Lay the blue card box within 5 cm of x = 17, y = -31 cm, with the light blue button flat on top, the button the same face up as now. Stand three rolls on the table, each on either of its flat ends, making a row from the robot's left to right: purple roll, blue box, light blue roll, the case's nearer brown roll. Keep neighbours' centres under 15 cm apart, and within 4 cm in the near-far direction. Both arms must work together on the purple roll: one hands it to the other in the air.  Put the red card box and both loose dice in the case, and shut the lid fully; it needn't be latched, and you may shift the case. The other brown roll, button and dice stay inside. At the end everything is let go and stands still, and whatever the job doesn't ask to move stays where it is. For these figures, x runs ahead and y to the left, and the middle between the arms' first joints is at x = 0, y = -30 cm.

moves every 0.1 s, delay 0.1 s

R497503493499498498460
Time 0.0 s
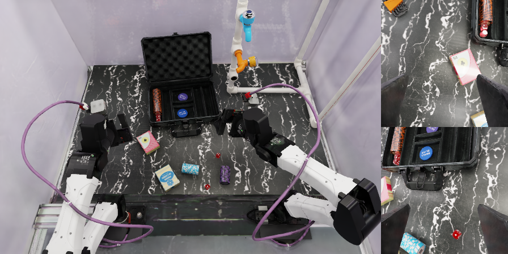C559 R523694374462545581590537522091 L422687361490553584597487519091

R495507486497496495460
R490513473495492491462
R487517463493489487489
R487519455493487484493
R488520452492486481500
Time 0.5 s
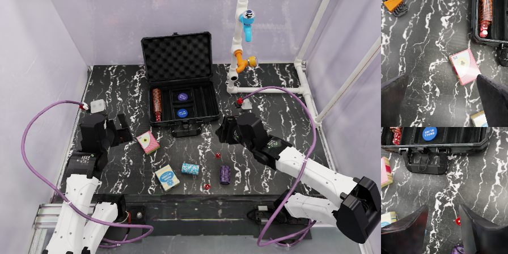C559 R517700363457555572590532530042 L422687361490553584597487519091

R489519451493486480500
R490518452493486479500
R489518453493487479500
R490520454493487478500
R490521454492488479500
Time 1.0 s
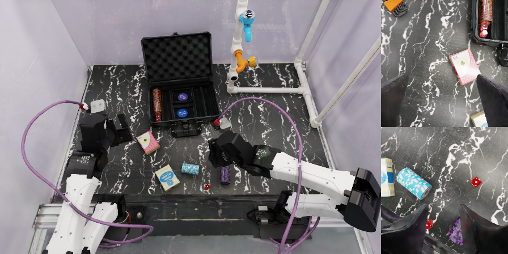C559 R510709342457573553586515549042 L422687361490553584597487519091

R491520454492488480500
R492519459493489481500
R493519463494490482500
R497521477497495488500
R499522488499499493500
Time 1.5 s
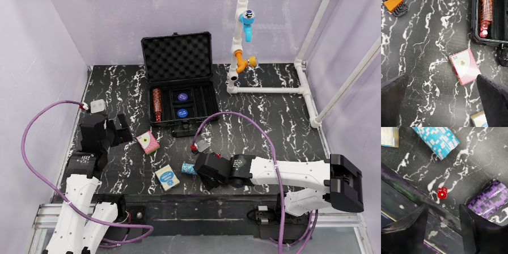C559 R505719324467587537577502564042 L422687361490553584597487519091

R502514498501502498500
R502508501
R500503502
R497500503503501501500
R498500503
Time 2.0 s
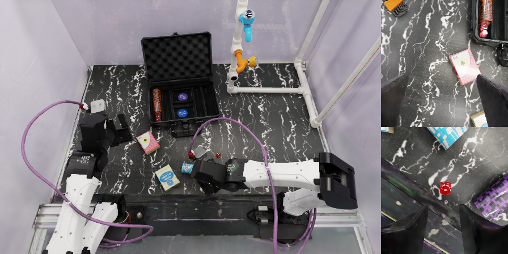C559 R506722323470588536577501563042 L422687361490553584597487519091

R499500503
R500500503
R500501502
R501500502
hold
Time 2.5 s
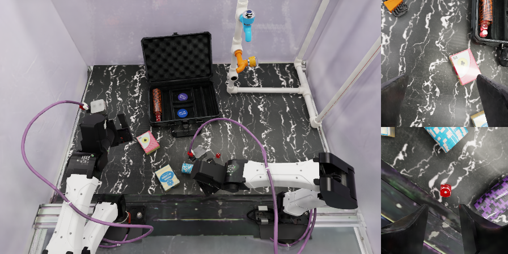C559 R505722323469587538578500563042 L422687361490553584597487519091

hold
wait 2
R500506502499501500500
R499512504499502500500
R499519504
R498519503
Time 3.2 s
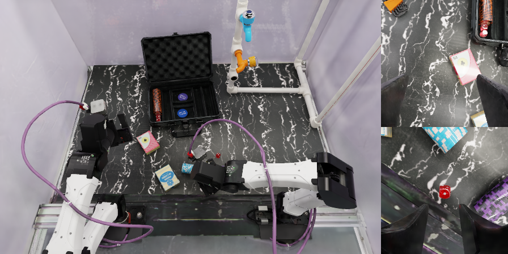C559 R506726324471588538578498563042 L422687361490553584597487519091

R497516503
R495511503
R495507504
R495506503
R497506503
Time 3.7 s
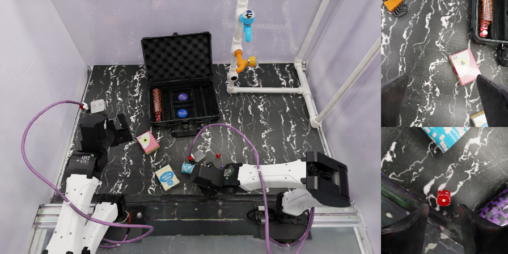C559 R506731324471588538578499563042 L422687361490553584597487519091

R497508503
R498509503
R498507503
R498503503
R498500503
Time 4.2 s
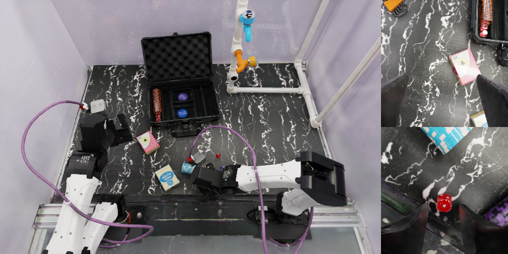C559 R506734324471588538578499563042 L422687361490553584597487519091

R498499503
R499500503
R500500502
hold
hold
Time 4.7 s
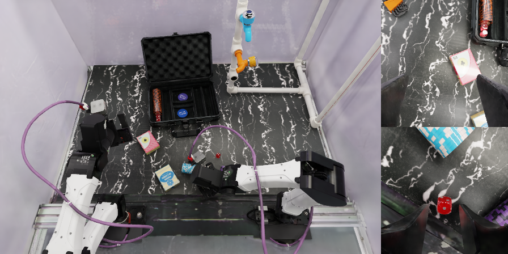C559 R505734324470587539578499562042 L422687361490553584597487519091

hold
hold
R500500500500500500460
R499500499500500500460
R499500499500500500472
R500500499500500500484
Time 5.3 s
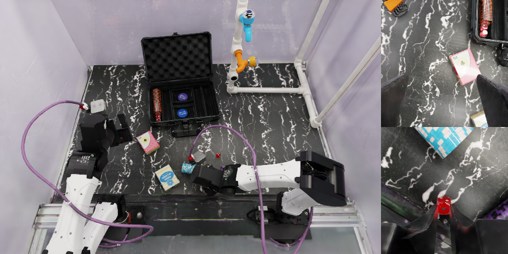C559 R505734324470587539579500562016 L422687361490553584597487519091

R500500499500499499484
R500500500500499499484
R500490499
R500480500501499500490
R500462502
R498444505502500502490
R497432519503501503490
R501431531503503502490
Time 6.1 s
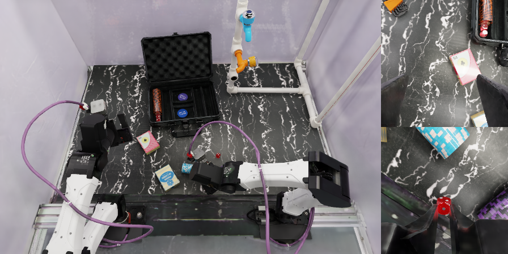C559 R502722326467586540579502561016 L422687361490553584597487519091

R507451541502506498490
R510470541500506496490
R509483538498505495490
R507493524498502495490
R502494527498502496490
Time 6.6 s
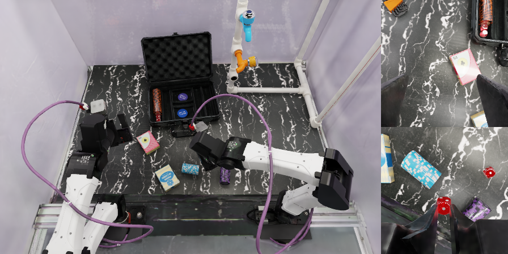C559 R503709344473585546587501550016 L422687361490553584597487519091

R500494530498502498490
R497493540499503499490
R499494532
R497493531500502500490
R494492533500502501490
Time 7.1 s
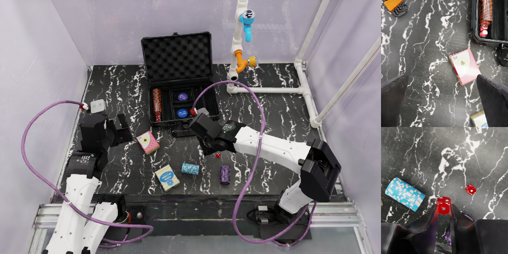C559 R505710356479586546590499543016 L422687361490553584597487519091

R492491543500503501490
R497493534
R497493533500502500490
R496493533499502500490
R494491542500504501490
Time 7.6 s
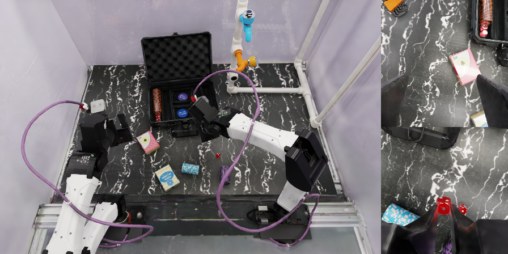C559 R502710370482586547593500536016 L422687361490553584597487519091

R498493533499503500490
R501495531499503499490
R499494531498503499490
R497493540499504500490
R499495531499503500490
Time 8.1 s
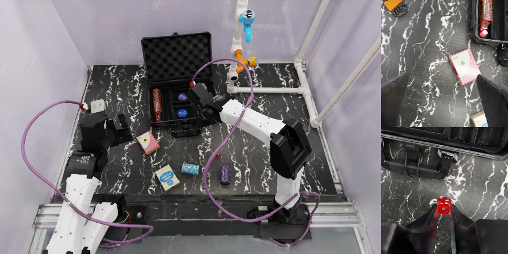C559 R500709386485586549596500528016 L422687361490553584597487519091

R503496530498504499490
R501496530498504499490
R498494540498505499490
R501496530498504499490
R504504527498505499490
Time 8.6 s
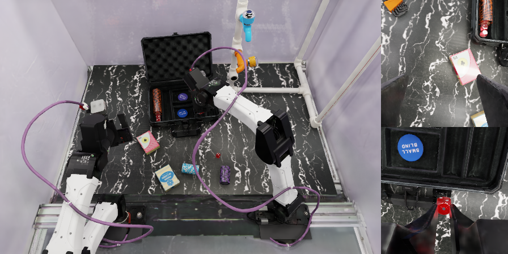C559 R499710402489586551598501521016 L422687361490553584597487519091

R505511524498506499490
R500514531499507499490
R501510525500506499490
R504515517501504499490
R506516507502502499490
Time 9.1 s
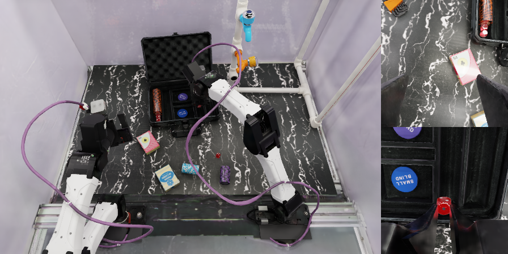C559 R499717411493587549599500515016 L422687361490553584597487519091

R504516507504501500490
R502514510506501501490
R500504514508501502490
R499498515509501503490
R499495513508501502490
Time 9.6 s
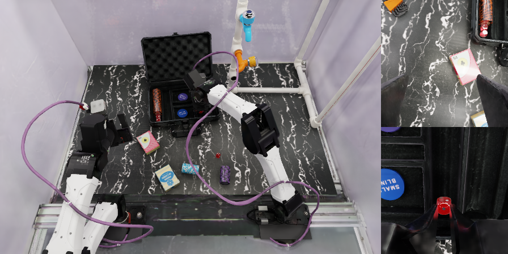C559 R500727411494587549599499514016 L422687361490553584597487519091

R500495510507501502490
R500493510507501502490
R500494509507501502490
R500493508507501501490
R500489509507501502490
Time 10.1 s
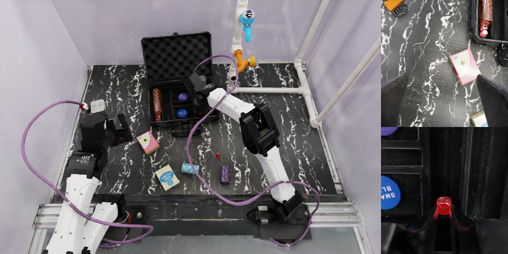C559 R500732412494586551599499514016 L422687361490553584597487519091

R499487508506500502490
R499487505504500502490
R499486504504500502490
R499487504503500502490
R499486504503500501490
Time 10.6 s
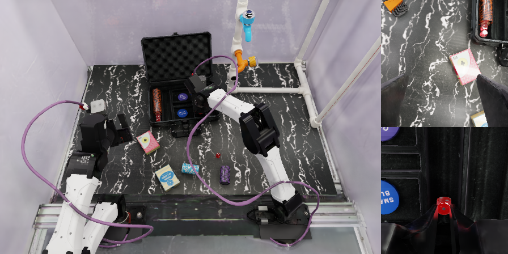C559 R500732413494585553599499513016 L422687361490553584597487519091

R499487503503500501490
R499487503503500501490
R499487503503500501490
R500489503
R500493502
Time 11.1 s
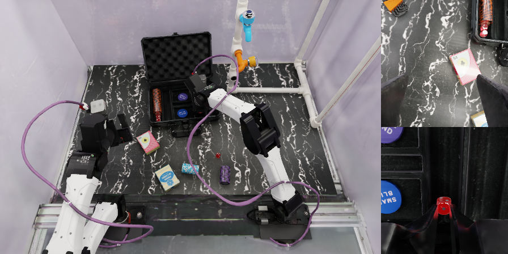C559 R499729413493584554599500513016 L422687361490553584597487519091

R501498501
R501502500
R501502500
R501502500
R501502500
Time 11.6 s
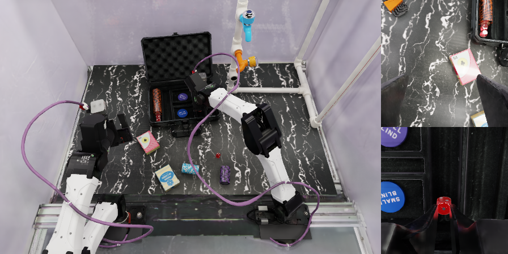C559 R500728414493583556599499513016 L422687361490553584597487519091

R500502499
R500502500
R500502499
R500502499
R500502499
R500502500
R500502500
R500502500
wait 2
R500502500499500500514
R500502500500500500514
R500502500500500500513
R500502499
R500502499
R500502499
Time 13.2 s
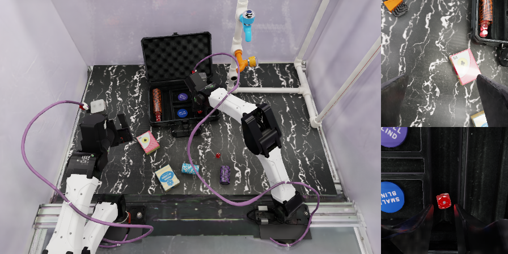C559 R499728414493583556599499513029 L422687361490553584597487519091

R500502499
R500492499
R500482499
R502464495499500500512
R502448492500500500512
R510455470499506500509
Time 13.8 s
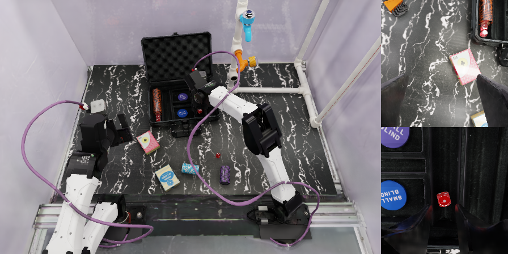C559 R499723414493583555599499513040 L422687361490553584597487519091

R519466447497512500500
R526479429496518501500
R523488422497520502500
R521496424498522502500
R523501427498523502500
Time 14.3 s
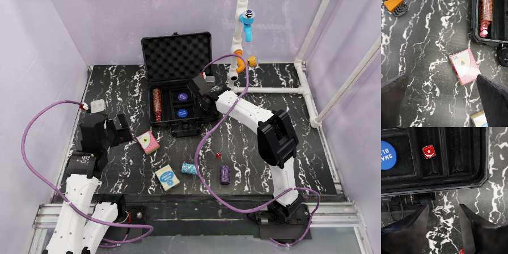C559 R507715391502585552600498498041 L422687361490553584597487519091

R525502429498524502500
R527501429498524501500
R526503433498524501500
R525505437498523500500
R521515454498518500500
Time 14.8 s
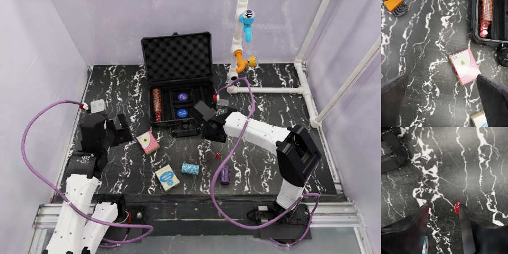C559 R514717365512587548597500476041 L422687361490553584597487519091

R518522470499513499500
R514518486500509498500
R508510494501506499500
R502501499502504500500
R501500499502503500500
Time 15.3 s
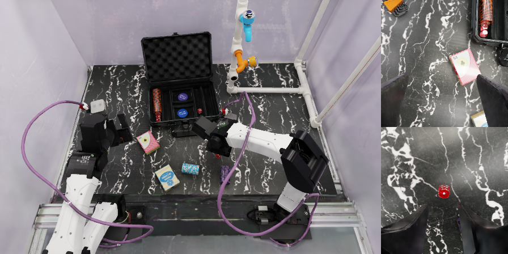C559 R519722358517588545594499467041 L422687361490553584597487519091

R502500498
R502500498
R503501498
R503501498
R503501498
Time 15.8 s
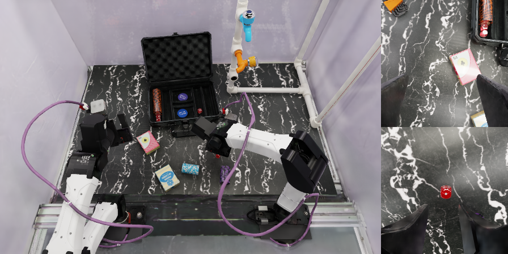C559 R519722358518587546594499465041 L422687361490553584597487519091

R502500498
R502500498
R502500498
R502499499
hold
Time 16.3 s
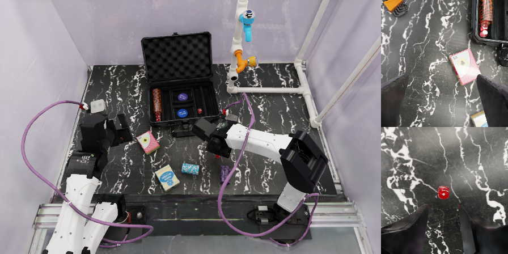C559 R519723358519587546593499464041 L422687361490553584597487519091

hold
hold
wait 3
R500507500
R500513500
R499520500500502500500
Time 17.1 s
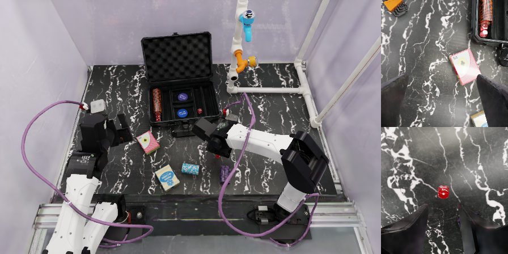C559 R519723358519587545593498464041 L422687361490553584597487519091

R498523502
R495523504
R494523505
R495519505
R495517505501502501500
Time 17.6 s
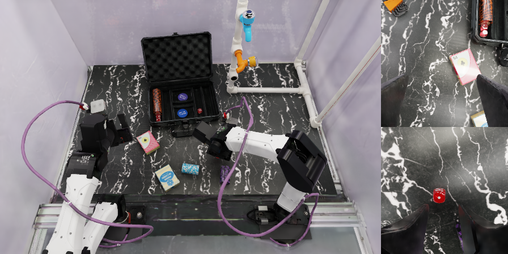C559 R520728357519587545593498464041 L422687361490553584597487519091

R495516504
R496518504
R497520503
R497518503
R497514503
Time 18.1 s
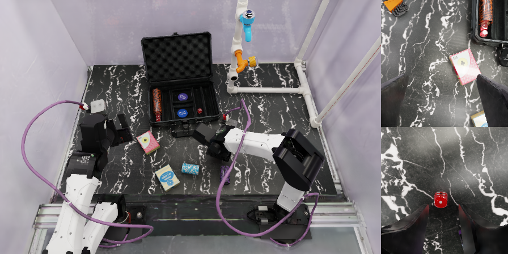C559 R520731357519587545593499463041 L422687361490553584597487519091

R497511503
R497510503
R498510503
R498510502
R499509502
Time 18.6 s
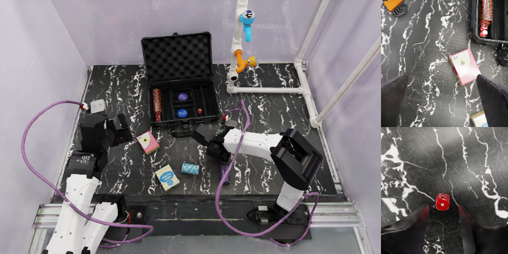C559 R519733358519587545593499463041 L422687361490553584597487519091

R499505501
R499501501
hold
hold
hold
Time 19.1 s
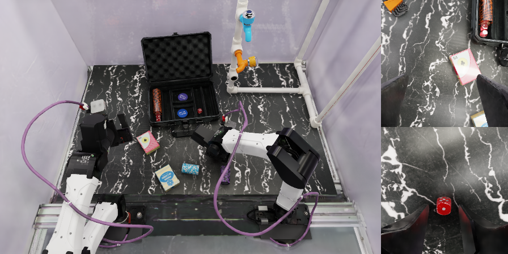C559 R519734358519587545593499462041 L422687361490553584597487519091

hold
R500500500499501500460
R500500500499501500460
R500500500499501500472
R500500500499500500484
R500500500499500500484
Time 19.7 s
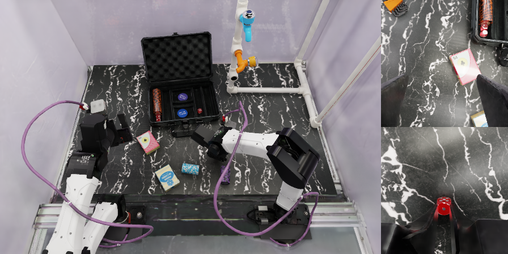C559 R519734358519587545592499462016 L422687361490553584597487519091

R500499500499500500484
R500490500501500499490
R500480499503500498490
R499461502507500496490
R499445506512500495490
R495433519515499495490
R495428531518499494490
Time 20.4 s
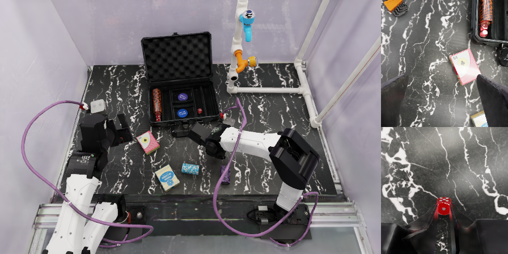C559 R517724360522583551593498462016 L422687361490553584597487519091

R496443540514498495490
R498461542510496494490
R500480543505495493490
R503492531502495492490
R498494533502495494490
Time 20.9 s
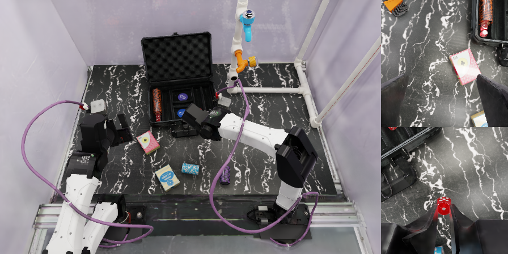C559 R513710375523576561593501463016 L422687361490553584597487519091

R492492537504494497490
R487491547505494499490
R490492540505495499490
R489493540505495500490
R486492541505494500490
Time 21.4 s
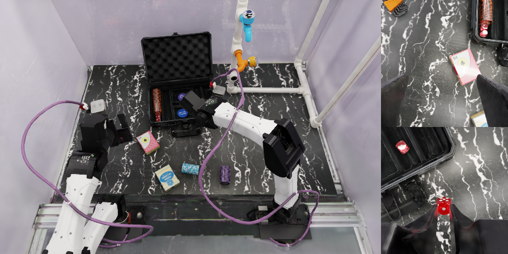C559 R511710387524574562594497467016 L422687361490553584597487519091

R483491548505494501490
R486492540505495501490
R487493540504495501490
R485492540504494501490
R481491547505493502490
